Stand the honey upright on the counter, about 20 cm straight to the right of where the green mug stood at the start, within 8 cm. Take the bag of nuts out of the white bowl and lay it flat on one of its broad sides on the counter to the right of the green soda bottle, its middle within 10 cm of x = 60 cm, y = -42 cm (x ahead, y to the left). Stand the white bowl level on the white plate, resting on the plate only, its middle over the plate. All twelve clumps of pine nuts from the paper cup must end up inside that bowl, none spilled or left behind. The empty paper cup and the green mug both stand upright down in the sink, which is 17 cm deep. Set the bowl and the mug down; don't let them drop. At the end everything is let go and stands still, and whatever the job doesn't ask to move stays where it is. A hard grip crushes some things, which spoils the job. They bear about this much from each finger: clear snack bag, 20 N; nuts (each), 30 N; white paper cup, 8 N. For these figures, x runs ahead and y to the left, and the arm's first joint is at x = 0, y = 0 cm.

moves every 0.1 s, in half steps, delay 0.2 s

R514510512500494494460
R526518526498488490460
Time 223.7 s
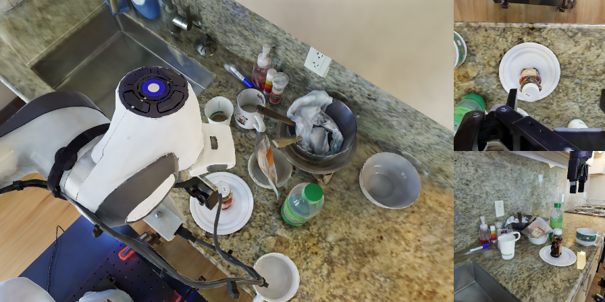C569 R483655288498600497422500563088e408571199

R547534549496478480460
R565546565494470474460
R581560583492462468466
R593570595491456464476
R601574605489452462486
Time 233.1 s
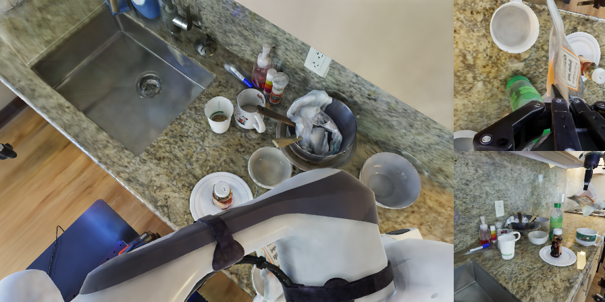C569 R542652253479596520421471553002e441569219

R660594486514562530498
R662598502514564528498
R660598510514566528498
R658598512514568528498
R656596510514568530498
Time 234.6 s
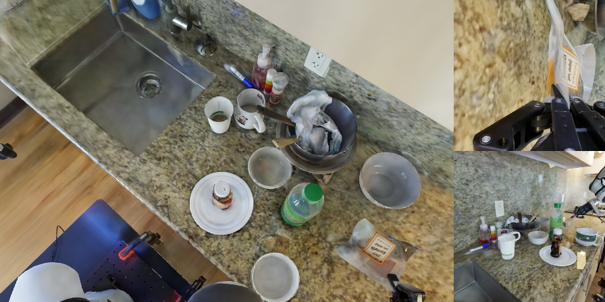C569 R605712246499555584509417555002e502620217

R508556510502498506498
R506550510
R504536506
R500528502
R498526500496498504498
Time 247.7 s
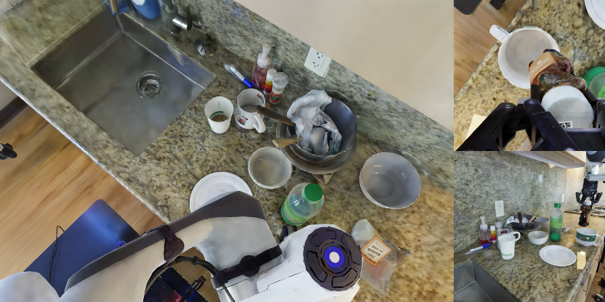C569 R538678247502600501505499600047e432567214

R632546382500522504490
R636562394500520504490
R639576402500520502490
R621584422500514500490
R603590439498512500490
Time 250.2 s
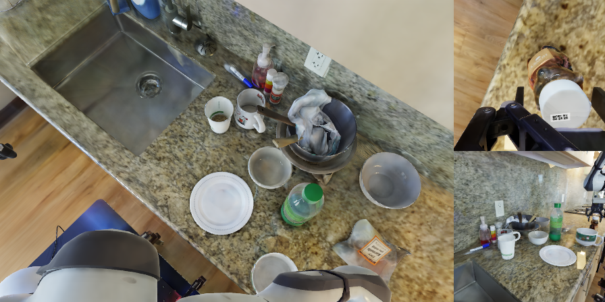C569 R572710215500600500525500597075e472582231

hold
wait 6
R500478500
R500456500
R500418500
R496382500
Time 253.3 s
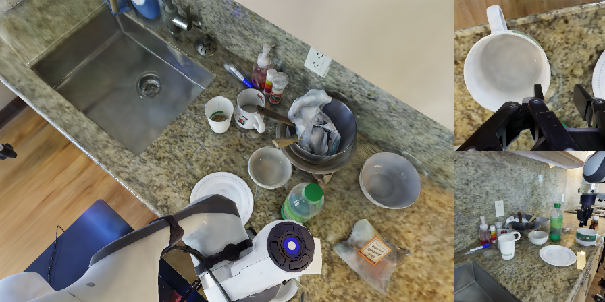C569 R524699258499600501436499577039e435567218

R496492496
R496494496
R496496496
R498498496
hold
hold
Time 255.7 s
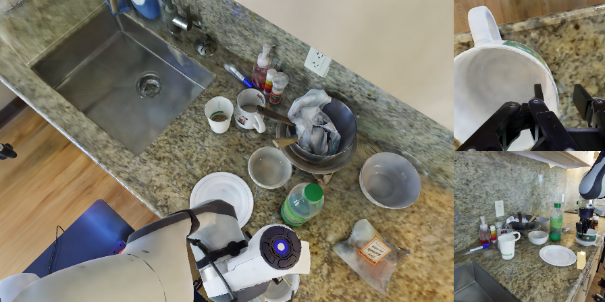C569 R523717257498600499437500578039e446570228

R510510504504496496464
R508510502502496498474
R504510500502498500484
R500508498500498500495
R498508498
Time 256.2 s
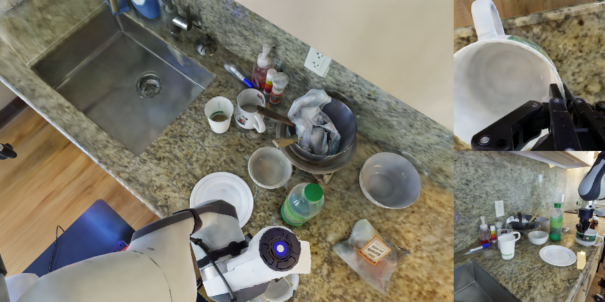C569 R524718257500600500436500577004e447570229

R496508496
R496508496
R496508496
R496508496
R496508496
R496508496
R496488496
R496468496
R496446496
R496424496
R496422496
R500422496
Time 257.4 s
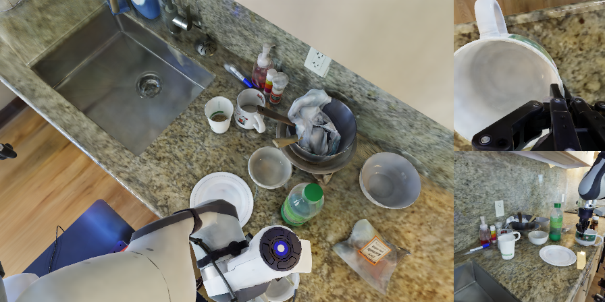C569 R524716258500600500434500575004e446569228

R502436494500506498496
R502450492498506498496
R502462490498506498496
R502468490498506498496
R502468490498506498496
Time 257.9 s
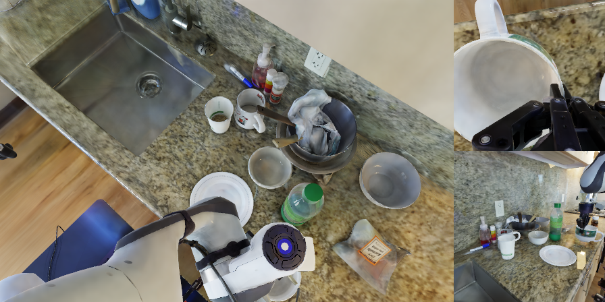C569 R524710258499600501433499575004e442568224

R500468490498506498496
R500470492498506498496
R500476496
R500486500
hold
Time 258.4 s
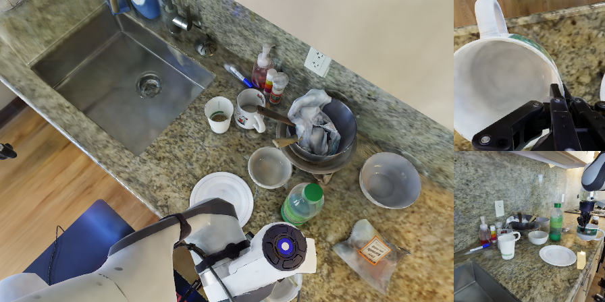C569 R524706257500600500435500576004e440568222

R498506500
R498508500
R498508500
R500508500
R500508502
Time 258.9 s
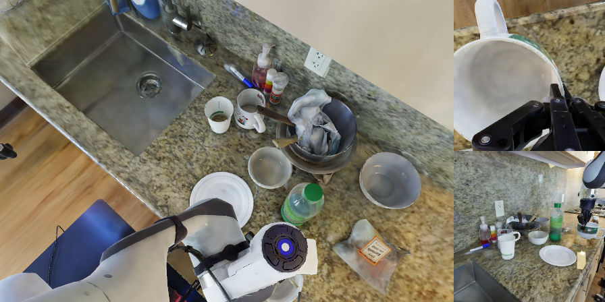C569 R524705257500600500436500577004e438568221

R502506502
R502506502
R504504502
R504502502
R506500504
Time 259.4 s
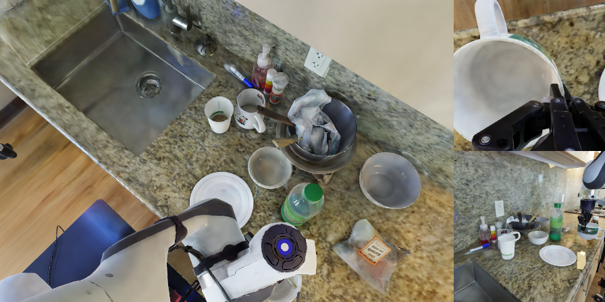C569 R523706257500600500436500577004e439568221

R506500504
R506500502
R504500502
hold
hold
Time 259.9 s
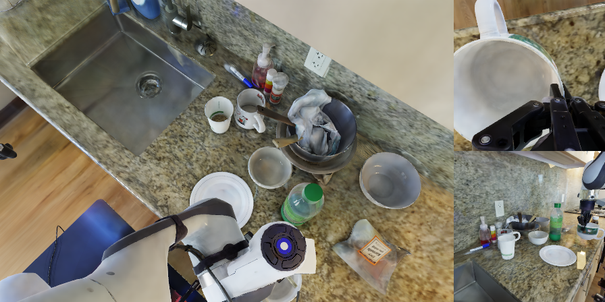C569 R524706257500600500436500576004e439568221

hold
R488498518500498502496
R473498538500494502496
R449498569500490502496
R425498593500488502496
R400498617500484502496
R384496626502482502496
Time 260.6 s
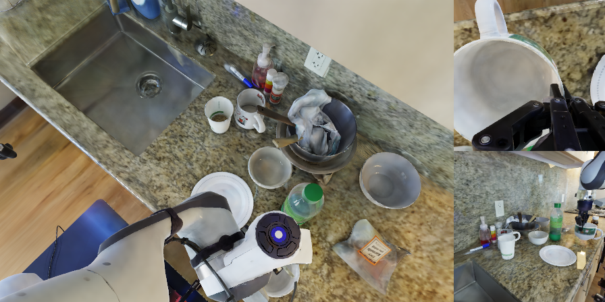C569 R520706265501600499432501573004e438568223

R378492632502480502496
R376488630504482502496
R376486630504482502496
R378488628504482502496
R380488626504482502496
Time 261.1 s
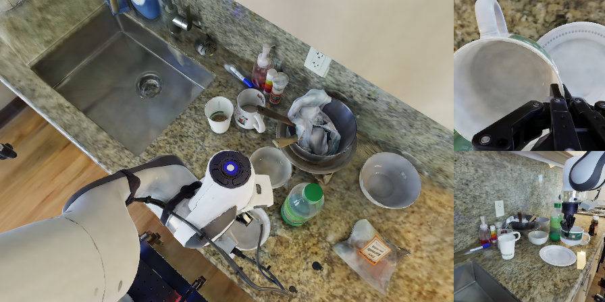C569 R500707291501600498423502563004e436567227

R382490628502482502496
R384494628502482502496
R384498628500482504496
R382502628498482504496
R380504626498482506496
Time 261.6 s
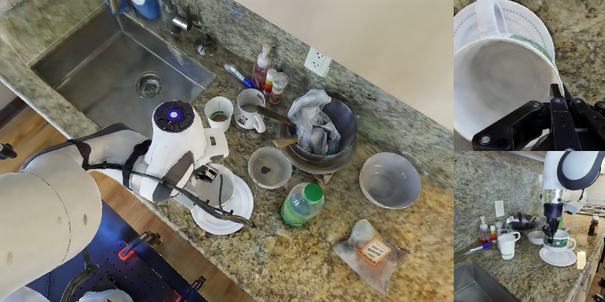C569 R478705316502600501414502552004e433568233

R378506624496482506496
R376506620494482506496
R374506618494482506496
R374506616494482504496
R374506616494480502496
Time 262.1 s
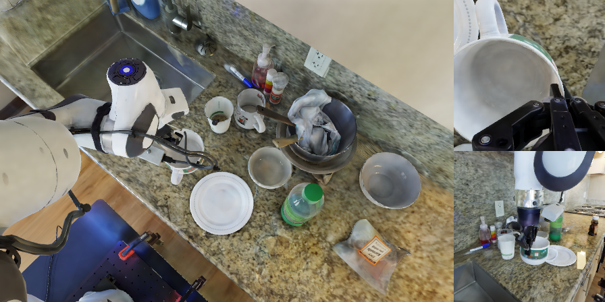C569 R455705340501600503408500540004e433571245

R376506614492480500496
R376508614492480500496
R378508614492480500496
R382528612494480500496
R388546610494480500496
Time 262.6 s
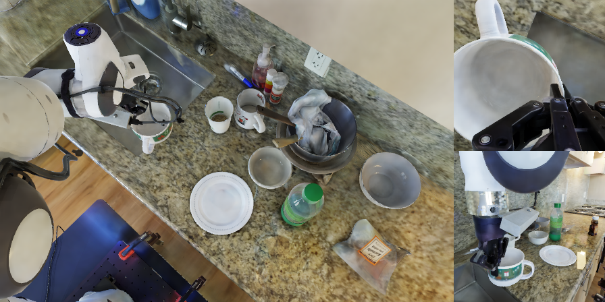C569 R429705361500600503404499527004e432577259

R417596585492486498496
R445636559492490498496
R478668534492494498496
R498684520494498498496
R508674512
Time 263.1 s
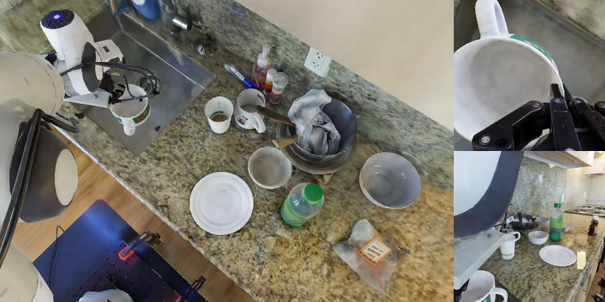C569 R412720376499600501402498517004e430590276

R510658510
R506626510
R504600510
R504582510
R506574508500500494496
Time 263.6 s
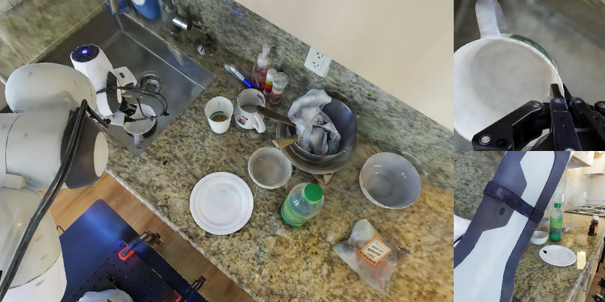C569 R412749376497600499402497517004e431606290

R508560506500500494496
R508552504500500494496
R510532502500498494496
R510520500500498494496
R510520494498498494496
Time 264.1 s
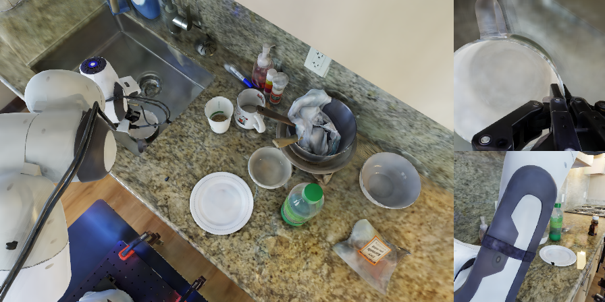C569 R412759378498600500402497518004e430613294

R508520492
R508520492498498494532
R508520492498498494532
R508520492498500496530
R506512496498500498520
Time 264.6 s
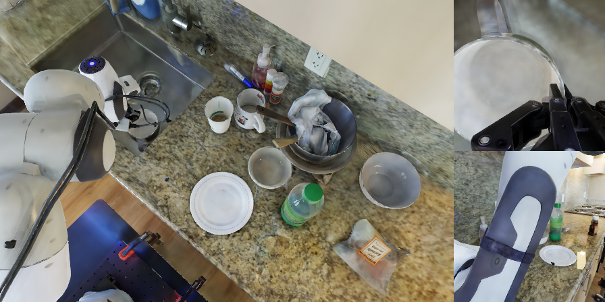C569 R412759378499600500401499517016e430614295

R502502498500500498511
R500496502
R500492500
R498494498
R500494498
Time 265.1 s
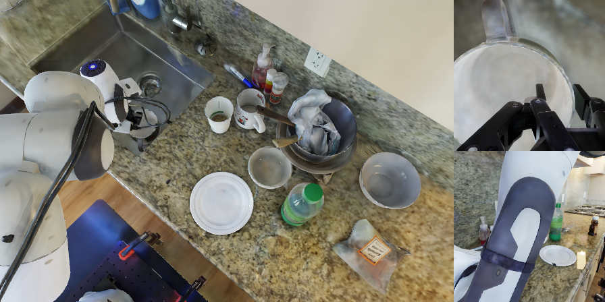C569 R413762377500600500401500517036e428615295

R502494496
R502494496
R502494496
R500494496
R500496496
R500496496
R500498494
R500498494
R500500494
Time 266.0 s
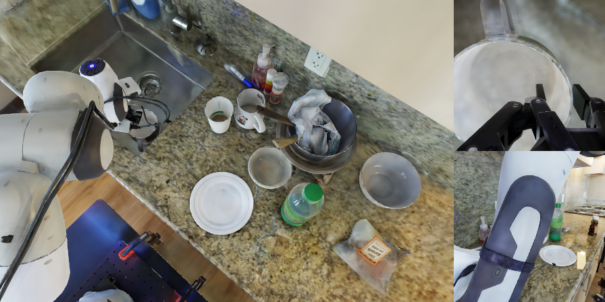C569 R413761378500600500401500517036e428615295

R500500494
hold
hold
hold
hold
hold
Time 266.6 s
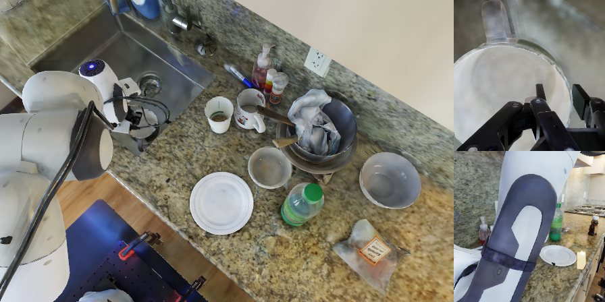C569 R413761377500600500401501517036e428614294

R502476500
R504454498
R508412494
R510380488
R514348480
R512328472
R525322458494498504500
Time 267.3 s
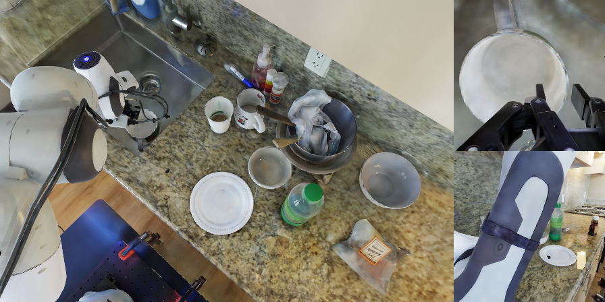C569 R415748378502600502401502517036e429605289

R535324444494496504500
R561348423494490502500
R581368407496486500500
R602402391496482498500
R612426382496480496500
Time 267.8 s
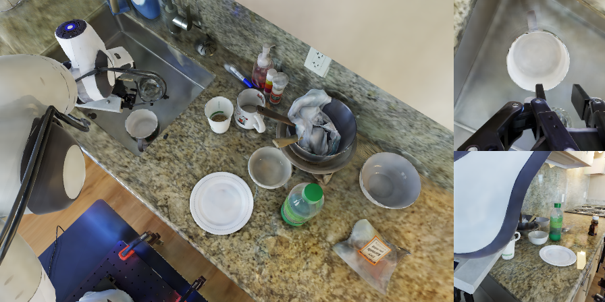C569 R425717372505600502402505517036e431587273

R618444378496478496500
R622452378496476494500
R626454384498476492500
R628454388500476492500
R631458396502476490500
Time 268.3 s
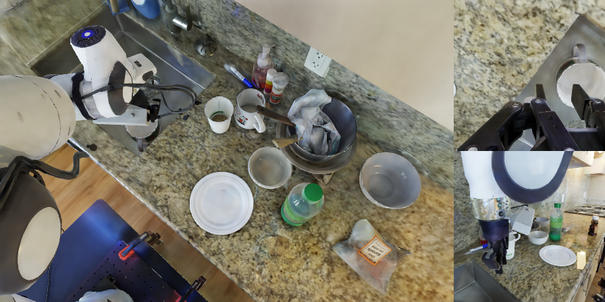C569 R449706351510599499401510508036e433575254

R635464402502474490500
R643474412504474490500
R647482420504476490500
R653496432502476492500
R657506442502476492500
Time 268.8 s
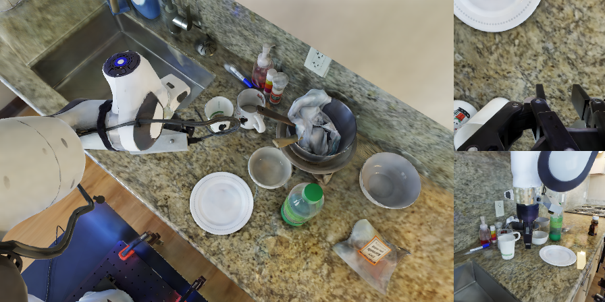C569 R476701332517599500401517498036e434570241

R657516454502478492500
R655524464502478492500
R636528476500480494500
R620532488500482494500
R592526501500484496500
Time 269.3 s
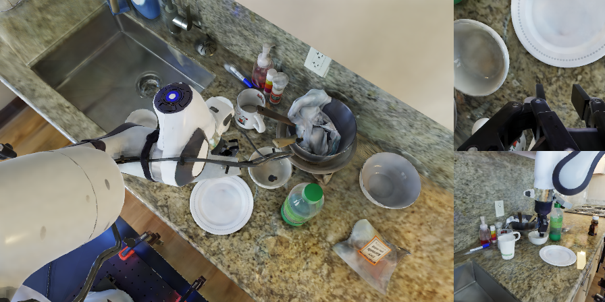C569 R503702318522598503403522490036e439569237

R574520513500486496500
R550512521498488498500
R536506525498490498500
R528504524500492498500
R526504522500492498500
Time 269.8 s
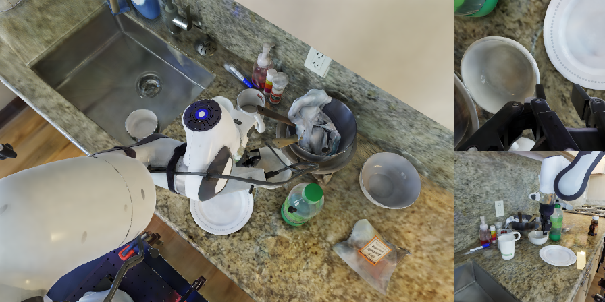C569 R513705315523597503404523486036e443571240

R524504520500492498500
R524504520500492498500
R522504518500494498500
R516504512
R508504508
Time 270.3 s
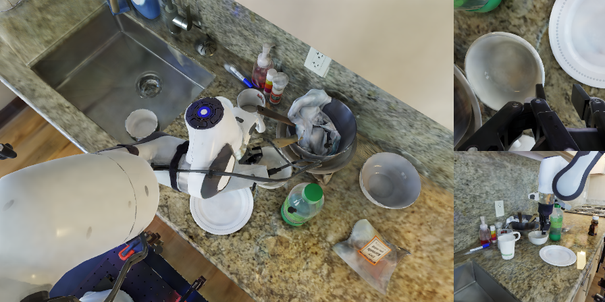C569 R515705317524597504404524484036e444571241

R502502504
hold
R496498500
R496496498
R496496498
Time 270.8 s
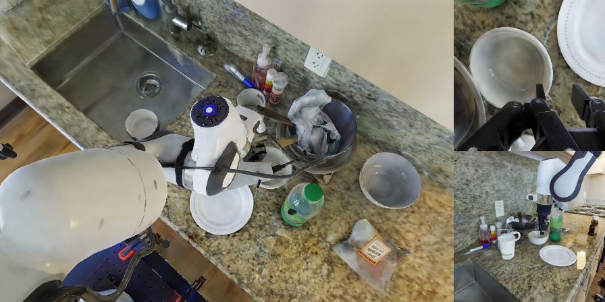C569 R517706318524597504405525483036e445572243

R496496498
R496496498
R496496498
R498496496
R498496496
R504516498
R508536498
R512558500
R516578502
R520590502
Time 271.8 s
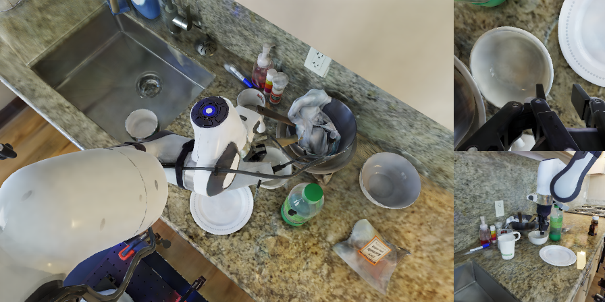C569 R517708318525597505405525482036e447573244

R524592504
R524578508
R524564510
R522542510
R518526508
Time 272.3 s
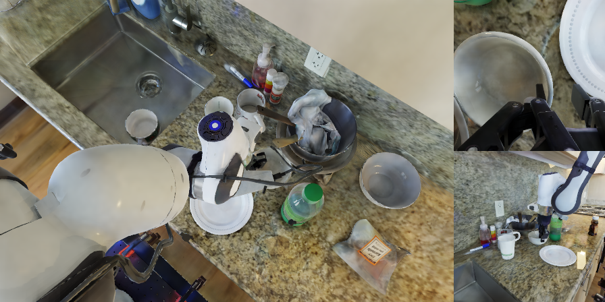C569 R519721318523597505405524481036e452577250

R514516508500504500464
R512512506500504500464
R510510504500504500467
R508512504500504500478
R506512504498504500488
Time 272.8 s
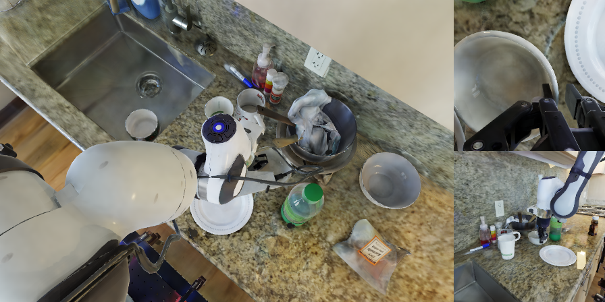C569 R520722319524597505405524482012e455579253

R506510502498502500493
R504510500498502500493
R500510498498502500493
R498510498
R496510496
